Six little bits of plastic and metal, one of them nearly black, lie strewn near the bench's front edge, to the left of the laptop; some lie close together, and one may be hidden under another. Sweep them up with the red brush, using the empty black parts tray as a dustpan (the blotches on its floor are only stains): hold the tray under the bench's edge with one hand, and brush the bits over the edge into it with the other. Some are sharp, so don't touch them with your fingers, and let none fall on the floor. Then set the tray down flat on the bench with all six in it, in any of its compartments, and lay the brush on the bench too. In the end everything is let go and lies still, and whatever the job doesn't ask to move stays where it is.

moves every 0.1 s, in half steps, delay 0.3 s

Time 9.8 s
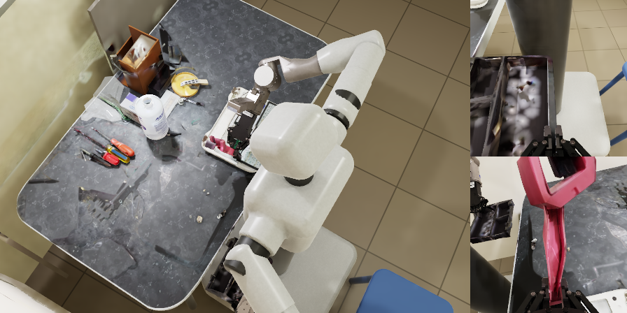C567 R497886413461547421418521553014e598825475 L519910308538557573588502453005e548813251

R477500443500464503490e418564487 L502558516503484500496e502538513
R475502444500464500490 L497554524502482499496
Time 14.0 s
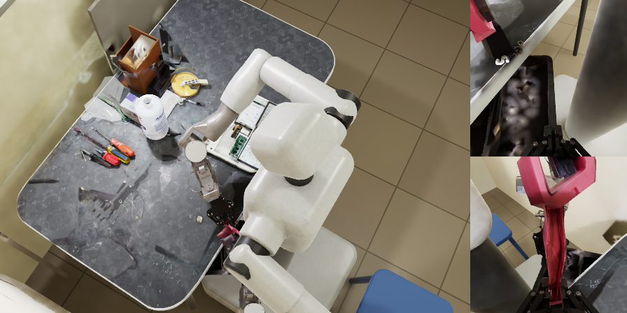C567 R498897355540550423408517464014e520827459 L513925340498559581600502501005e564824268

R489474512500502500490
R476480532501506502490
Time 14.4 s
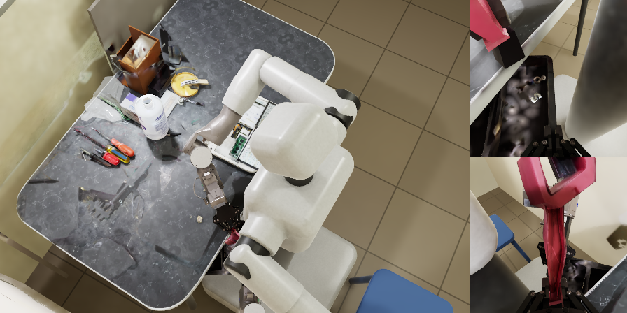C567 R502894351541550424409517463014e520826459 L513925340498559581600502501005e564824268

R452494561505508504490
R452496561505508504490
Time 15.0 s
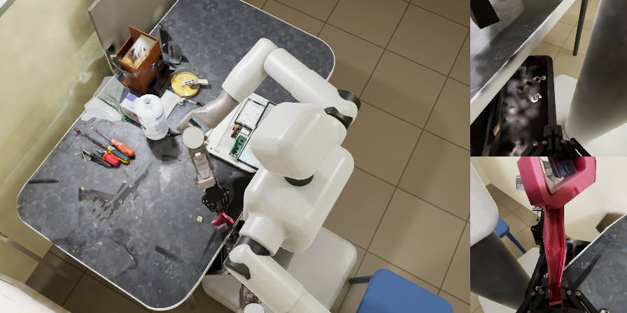C567 R491892366535554423406517469014e523821464 L513925340498559581600502501005e564824268

R462500554502506503490
R451502566502508503490
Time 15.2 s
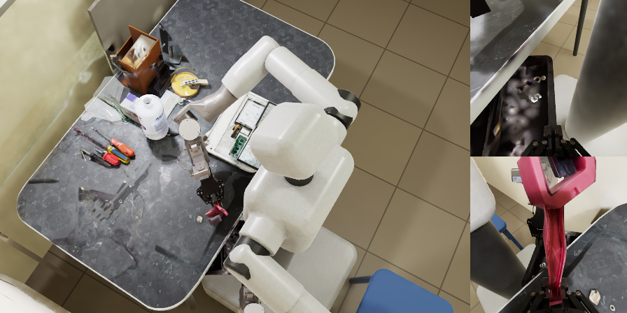C567 R487892371533555423406516471014e524820465 L513925340498559581600502501005e564824268

R468500542504506502490
R467504540504506502490
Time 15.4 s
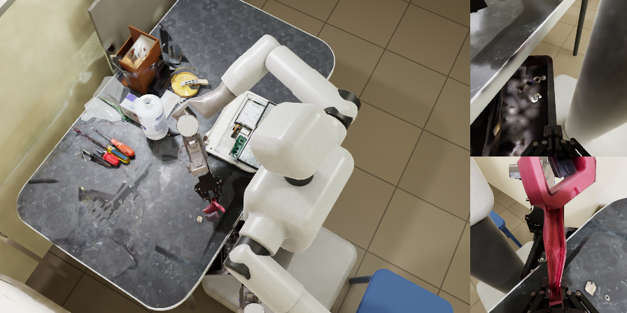C567 R485892375532556423405516472014e525820466 L513925340498559581600502501005e564824268

R461506552504506502490
R462508551502506503490e492486496
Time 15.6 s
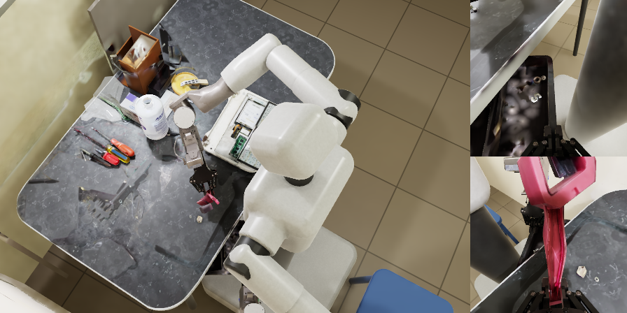C567 R481892381530556423405515474014e525819466 L513925340498559581600502501005e564824268

R476512529e488488494
R486522522503502500490
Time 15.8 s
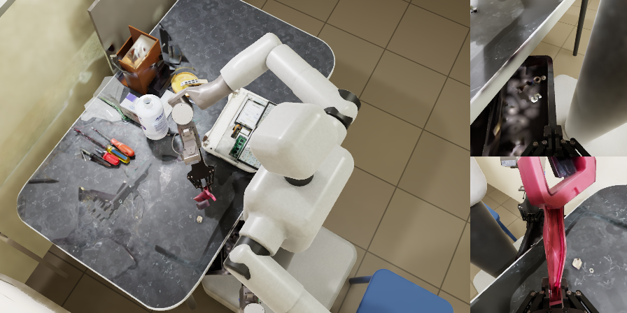C567 R478892385528558423404515476014e525819467 L513925340498559581600502501005e564824268

R496524505
R506524488
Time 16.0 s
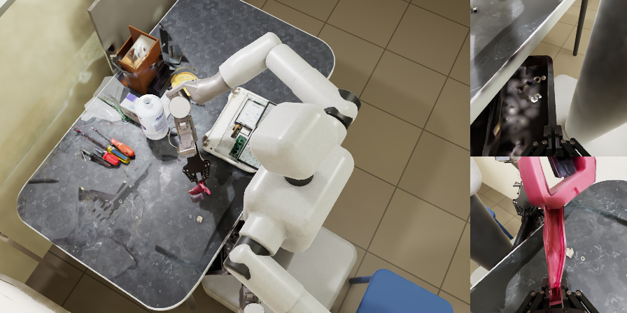C567 R475893389526558423403514478014e524818466 L513925340498559581600502501005e564824268

R524516461499496498490
R536506443495494496490e489496491
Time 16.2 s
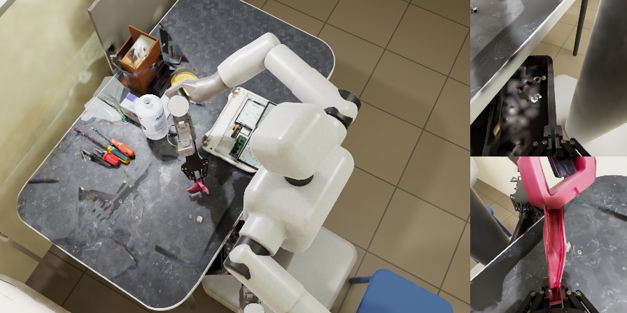C567 R473895391525559423403514479014e523818465 L513925340498559581600502501005e564824268

R543500436495492496490e486496488
R542500438495490496490
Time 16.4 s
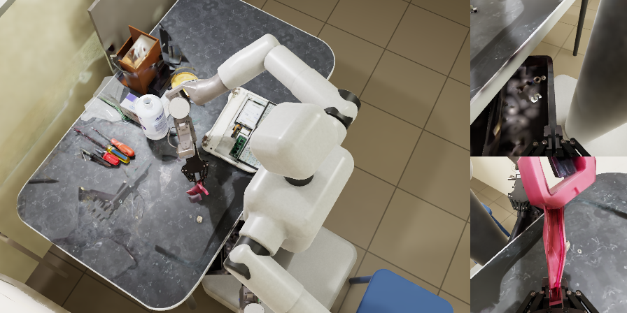C567 R474897389525559423403514479014e523818465 L513925340498559581600502501005e564824268

R533500453496492498490
R533502450496494498490
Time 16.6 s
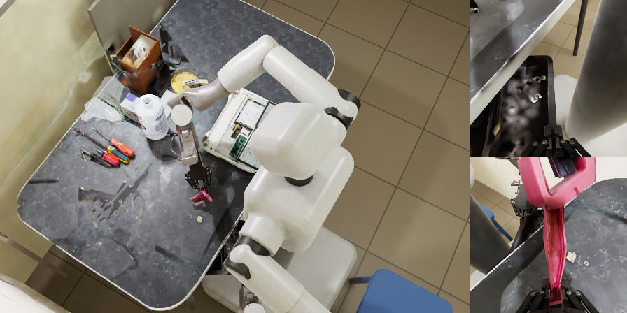C567 R478897383527557422404515477014e522818464 L513925340498559581600502501005e564824268

R539502444495492496490
R535500453495492496490
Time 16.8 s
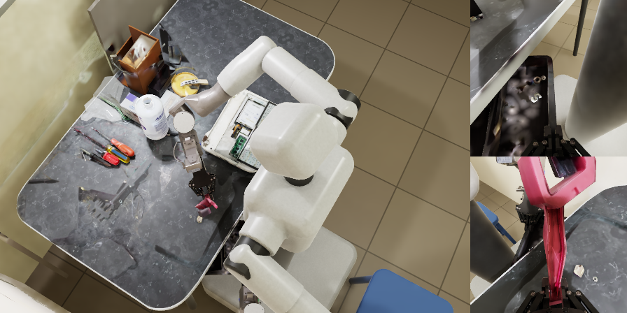C567 R481897377530555422405515474014e521818463 L513925340498559581600502501005e564824268

R535502453497494495490
R539502448497494495490
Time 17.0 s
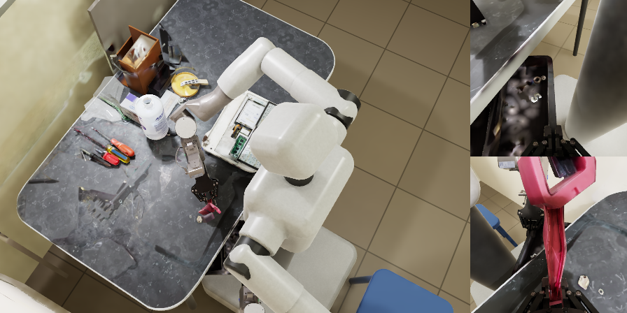C567 R484897372532554422405515472014e521819462 L513925340498559581600502501005e564824268

R546500441495490496490
R541500447495492496490
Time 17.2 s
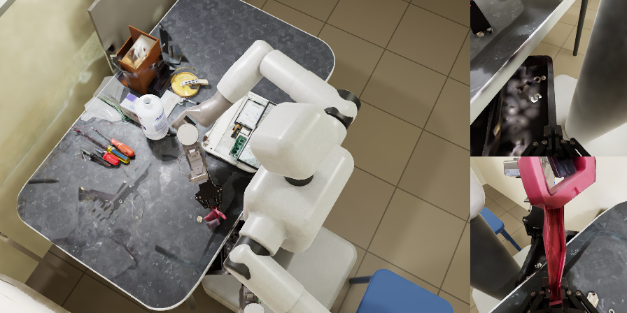C567 R487897368534552422406516470014e519820461 L513925340498559581600502501005e564824268

R538502454496494498490
R536502460496494498490
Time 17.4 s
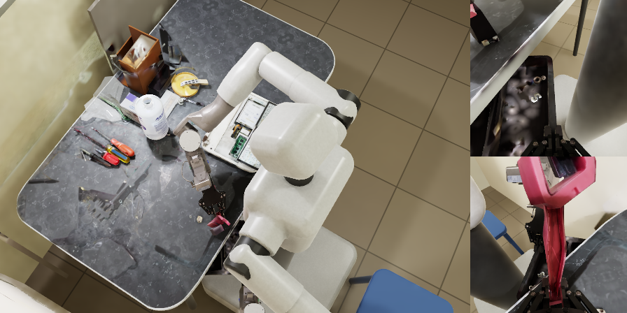C567 R491897362537551422407517467014e519821460 L513925340498559581600502501005e564824268

R524500476
R518500480
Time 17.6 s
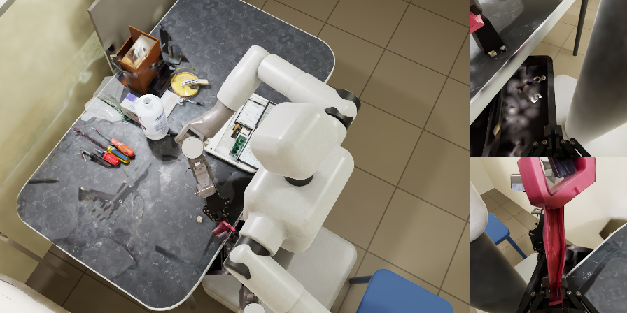C567 R494897357539549422408517465014e518822458 L513925340498559581600502501005e564824268

R517500478499498498490
R517498483
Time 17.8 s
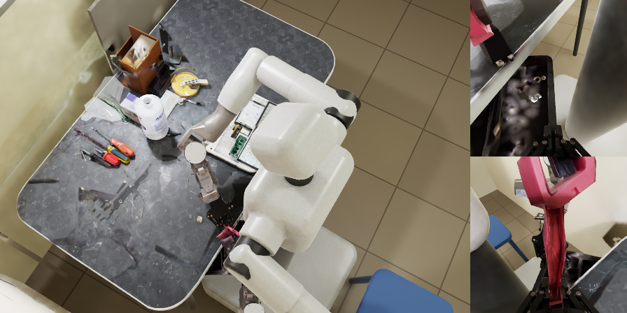C567 R498896354540548422409517463014e517823457 L513925340498559581600502501005e564824268

R510480490
R505460494
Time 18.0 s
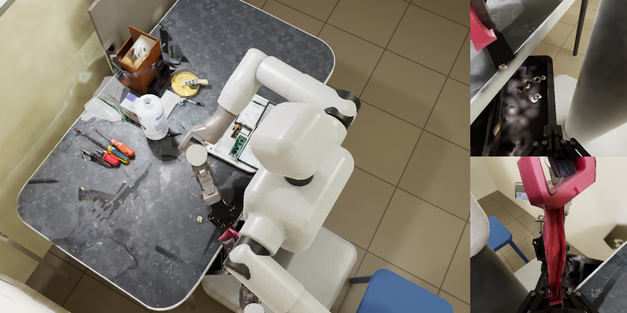C567 R499896352541548422409517463014e517824457 L513925340498559581600502501005e564824268

R499468498
R496488501
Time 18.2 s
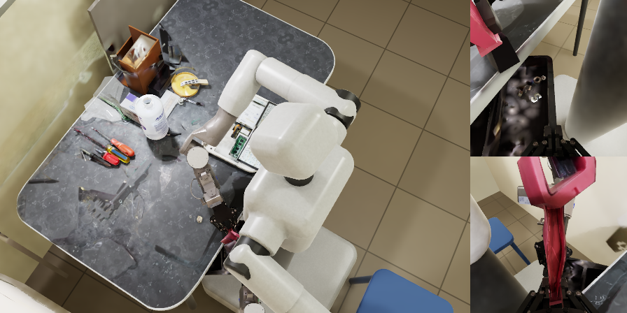C567 R501896350542547422409518462014e516824456 L513925340498559581600502501005e564824268

hold
hold
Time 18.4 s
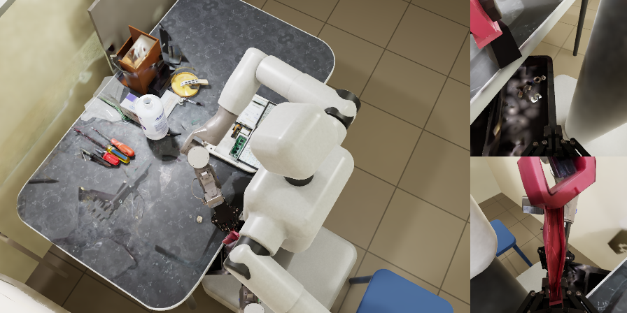C567 R501892349542547423409518462014e516822457 L513925340498559581600502501005e564824268

R472500515503500500490 L492500489
R445500529504500502490 L486500476
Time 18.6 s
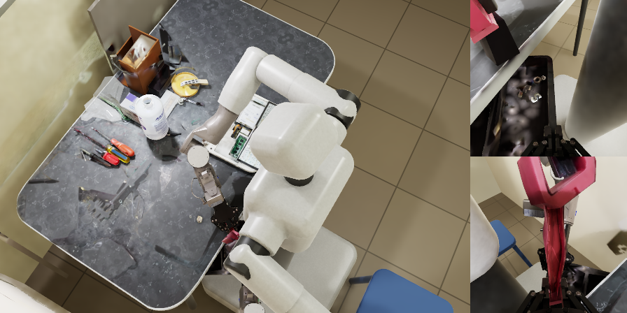C567 R501891349542547423409518461014e516821457 L513925340498559581600502501005e564824268

R428498533503502505490 L486502470
R429500535503502505490 L489504474
R433500533 L489504478
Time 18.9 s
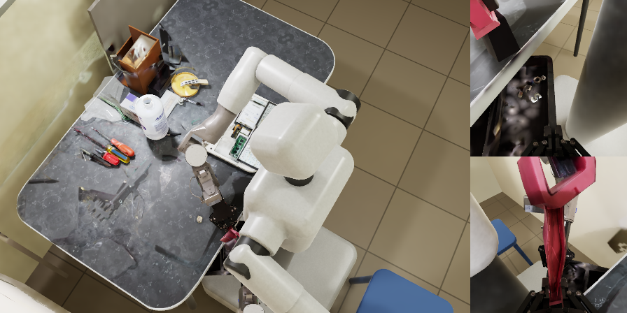C567 R498892352543548423410519461014e516821457 L511925339498559581600502501005e563824267

R431500531503502505490 L491502480
R431502531503502505490 L490502482
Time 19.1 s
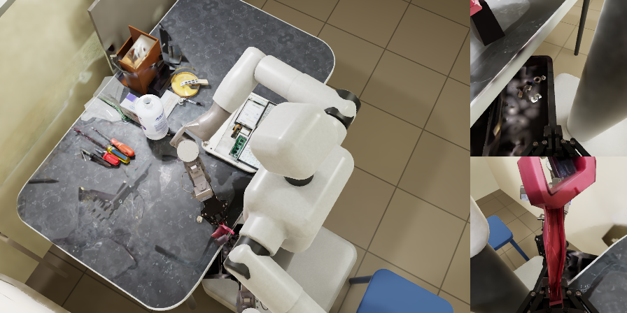C567 R491892355542549424409518462014e515820456 L510925337498559581600502501005e562824266

R433502533505502504490 L493502483
R433504533 L493502483
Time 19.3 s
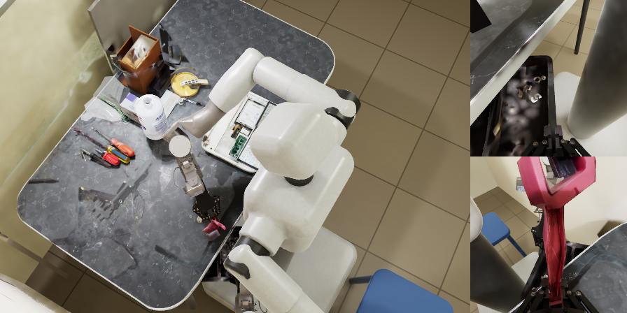C567 R485892359541551424409517462014e513820454 L509925335498559581600502501005e561824265

R433506530502502503490 L490502482
R444506525 L492502486e506508508
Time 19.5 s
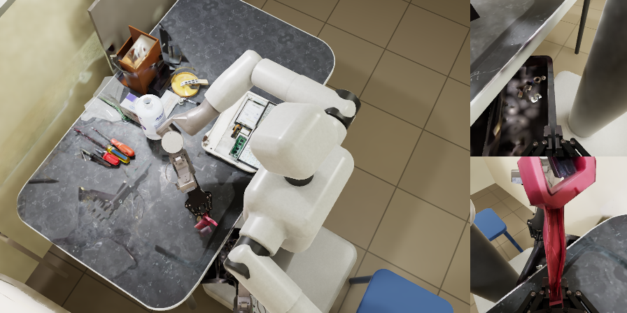C567 R478892362540552425409517463014e512820452 L508925333498559581600502501005e560824264

R460510516502502503490 L492502486e508510511
R468516513 L488502484
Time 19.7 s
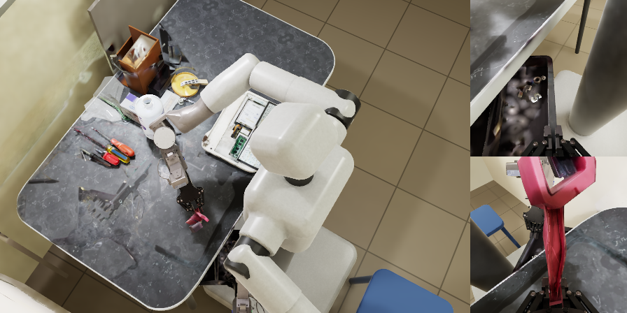C567 R472892366539554425408516464014e510821449 L507925332498559581600502501005e560824263

R487522502 L487502482
R502532499 L491502484
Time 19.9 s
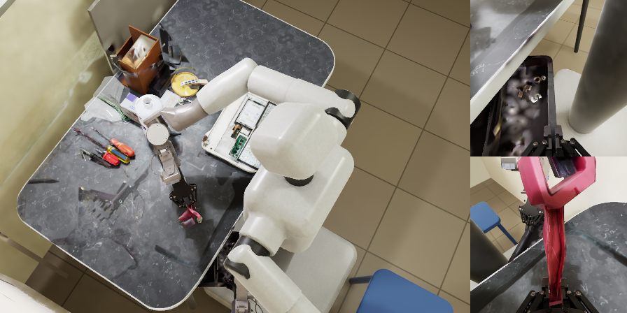C567 R467893368538555425408516464014e508821446 L507925330499559581600502500005e560825264

R520518476502496499490 L492502486
R534508461499494498490 L492502486e503508508
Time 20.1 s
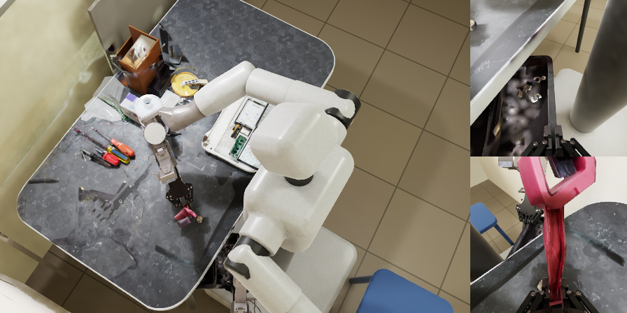C567 R464894369537554425408515465014e507821443 L506925329498559581600502501005e560825264

R545502446498492497490 L496502491e508510511
R550500445498492497490 L495502496
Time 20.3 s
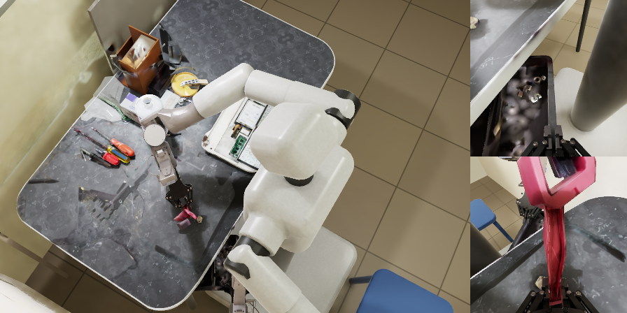C567 R464896368537555426408515465014e506821442 L505925327498559581600502501005e560825263

R539500458499492498490
R539500458499492498490
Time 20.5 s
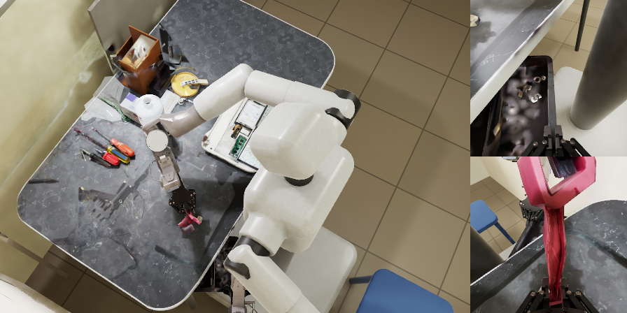C567 R468897363539555426408515463014e506821441 L505925326499559581600502500005e560826264

R544500452499494498490
R538500461499494498490e504514499
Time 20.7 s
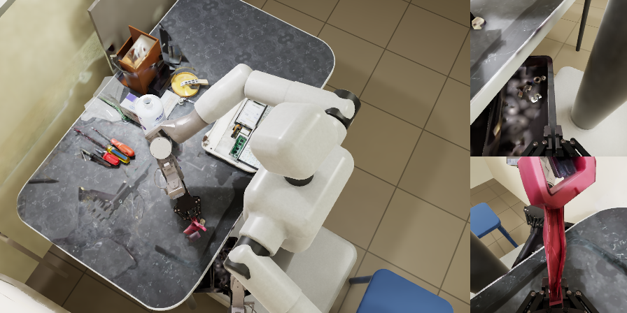C567 R472897358541553426409516461014e506821441 L504925326498559581600502501005e560826264

R536500465499492498490e503518498
R539496455496494498490 Le507504510
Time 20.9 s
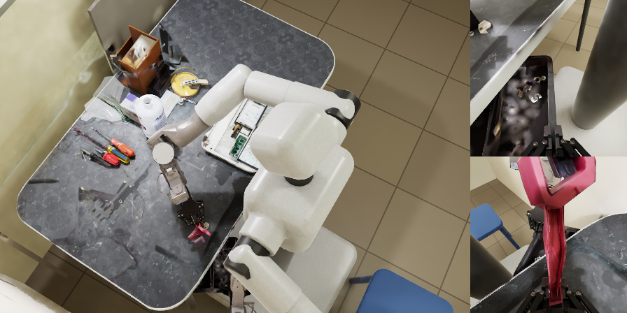C567 R476897354543553427410516459014e506821441 L504925326498559581600502501005e560826264

R546498451496494498490 Le508504511
R545498453496492498490
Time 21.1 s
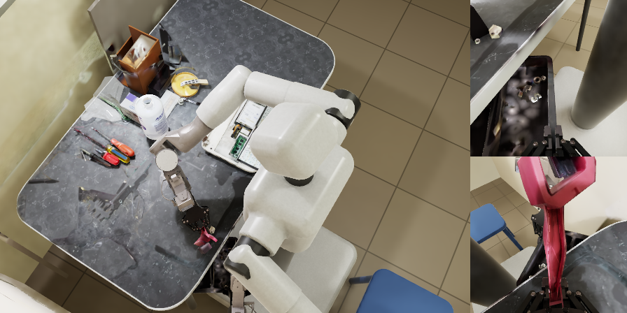C567 R479897350545553428411517457014e506822440 L504925326498559581600502501005e560827265

R543500460498492497490
R539502465498494497490e505524494
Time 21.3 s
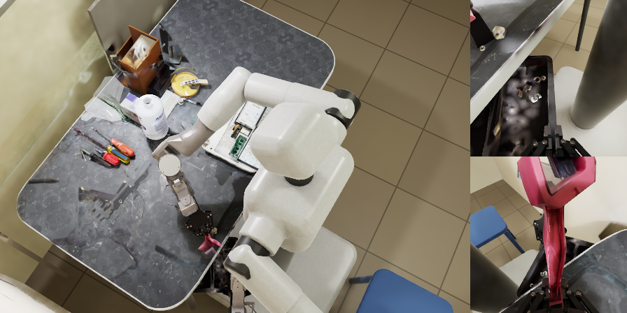C567 R483897346546552428412516455014e506823440 L504925326498559581600502501005e561827265

R525502480e507524500
R519496482
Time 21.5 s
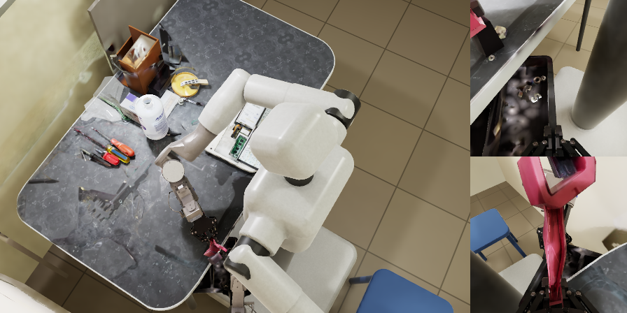C567 R487897342548551429413517453014e506824439 L504925326498559581600502501005e561827266

R517496483499498498490
R515498487
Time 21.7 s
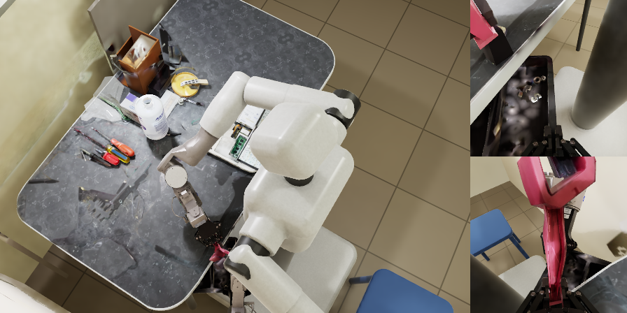C567 R491897339550551430414517451014e506825438 L504926326498559581600502501005e561827266

R509490491
R504486495
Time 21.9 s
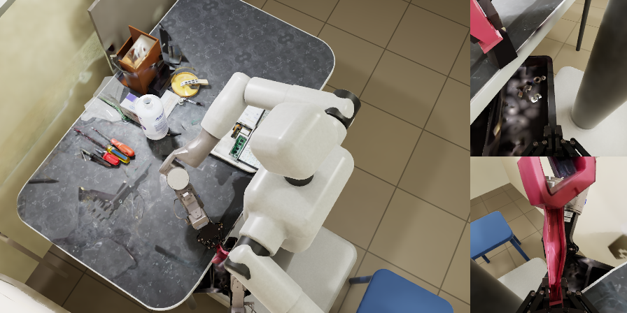C567 R492897337550550429414517451014e506826438 L504926326498559581600502501005e561827266

R500482497e507506510
R499484498e508508511
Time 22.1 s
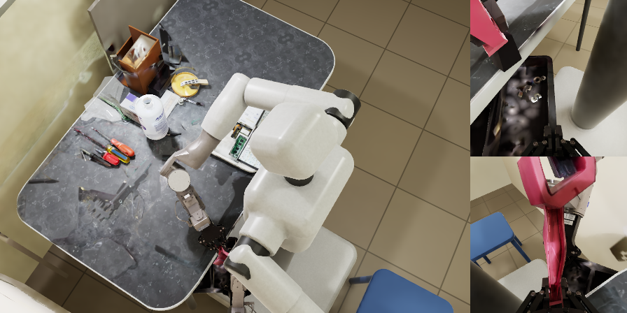C567 R493896336551550430415518451014e506826438 L504926326498559581600502501005e561827266

R502482496
R503484498
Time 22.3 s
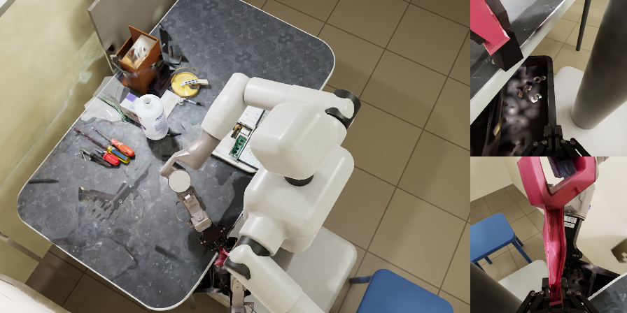C567 R494895336551550430415518450014e506826438 L504926326498559581600502501005e561827266

R501488502
R498494501
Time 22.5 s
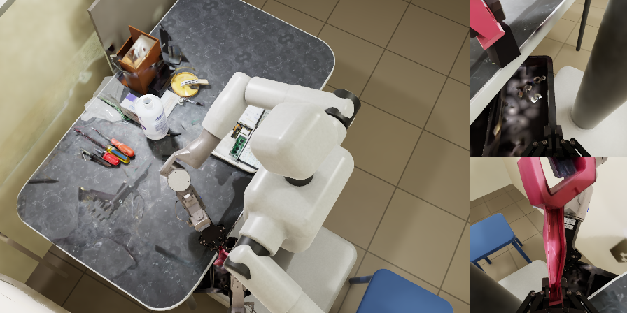C567 R494893335551550430415517450014e507827439 L504926326498559581600502501005e561827266

hold
hold
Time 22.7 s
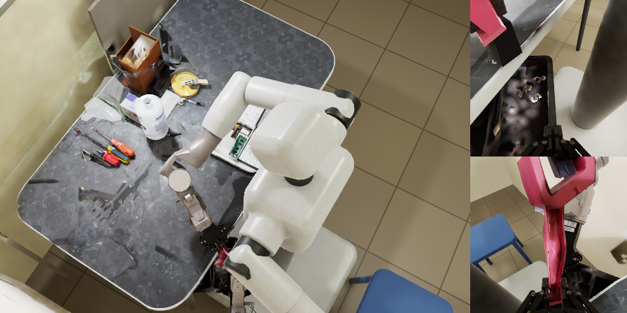C567 R494892335551549430415518450014e507826439 L504926326498559581600502501005e561827266

hold
R474498516500506500490 L500500497500498500496
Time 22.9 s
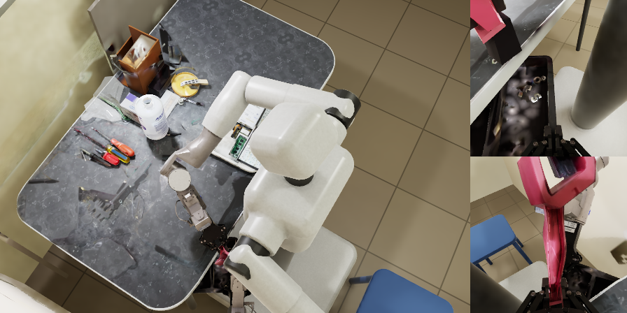C567 R494892335551550430415517450014e507826440 L504926326498559581600502501005e561827266

R451498532500512500490 L498500494500496500496
R438506541501516502490 L498500494
R440512540501516502490 L498500497
R461520525500510500490
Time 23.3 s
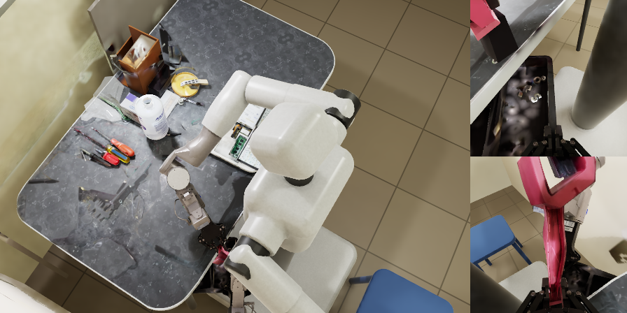C567 R491891337550549429414518452014e507826440 L504926326498559581600502501005e561827266

R482526510e508524497
R509524491
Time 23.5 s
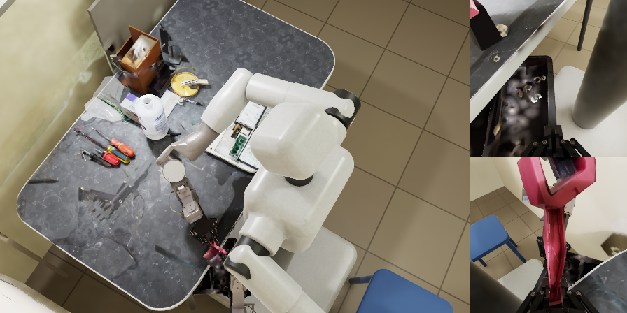C567 R485892341545550426411517457014e508826442 L504926325497559581600502502005e561827266

R517516478
R527506466496500498490
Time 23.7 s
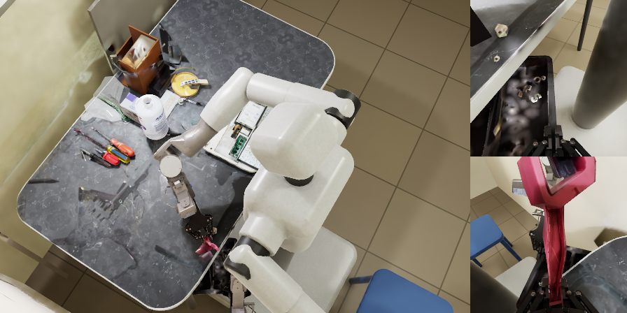C567 R481894343543550425410517460014e508827442 L504926325497559581600502502005e561827266

R537502459
R540502460498498497490
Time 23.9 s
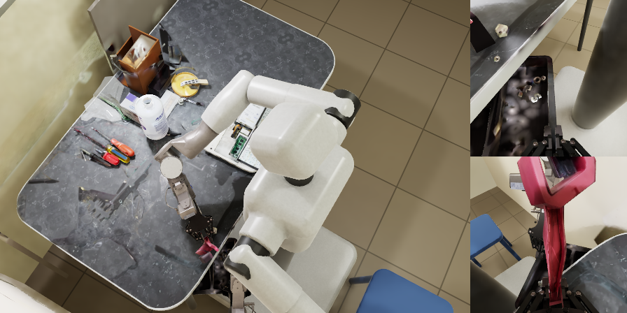C567 R482896343543550425410517460014e509829441 L504926325497559581600502502005e561827266

R535502463498498497490
R526494472
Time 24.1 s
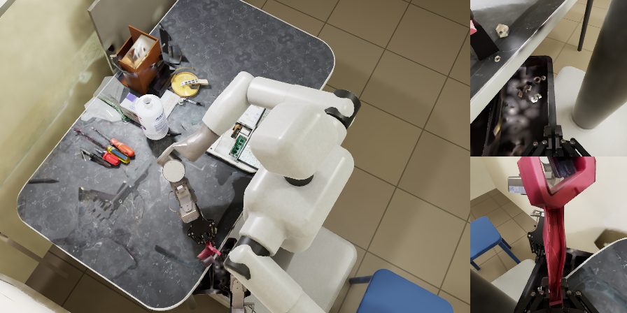C567 R484896339542549424410517461014e509830441 L504926325497559581600502502005e561827266

R521484481e507510503
R507478500e509506513
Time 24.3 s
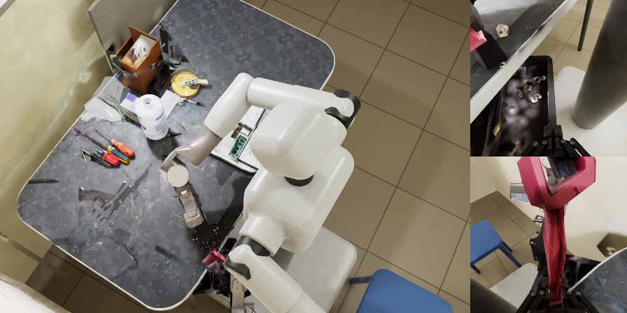C567 R487896335543548423410518461014e509831440 L504926325497559581600502502005e561827266

R498474514497502500490
R484484540497506500490
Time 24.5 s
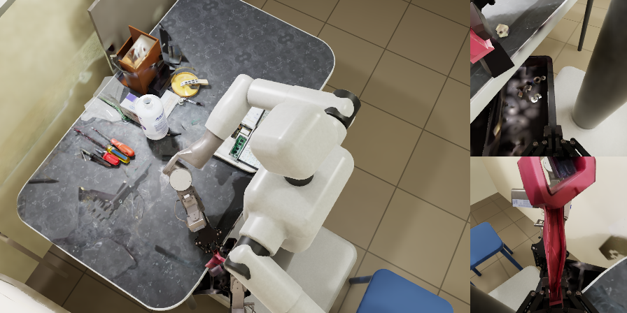C567 R490896333543548424410518460014e509832440 L504926325497559581600502502005e561827266

R477488561500510500490
R478492555500508500490
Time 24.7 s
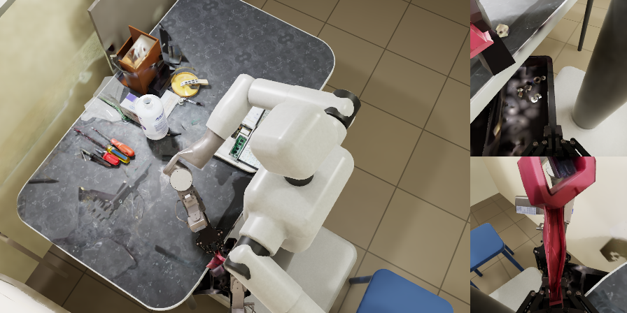C567 R490893333544547423410518460014e510832442 L504926325497559581600502502005e561827266

R479494557500508500490
R475498562500508500490
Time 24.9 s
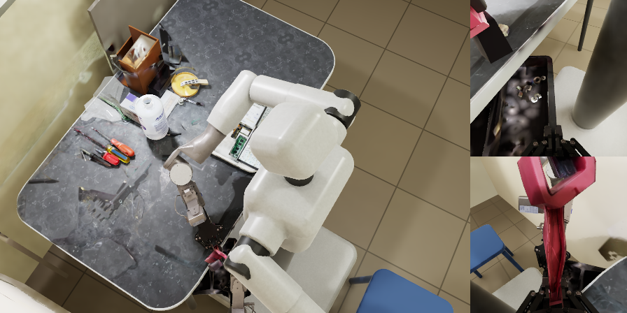C567 R489892337542547422409518462014e512831445 L504926325497559581600502502005e561827266

R470500572500510500490
R471506567500510500490
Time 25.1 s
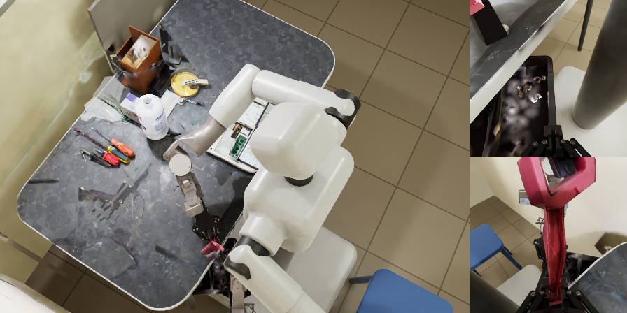C567 R487891343540547421408518465014e513830449 L504926325497559581600502502005e561827266

R473514566501510502490
R485522538501508502490
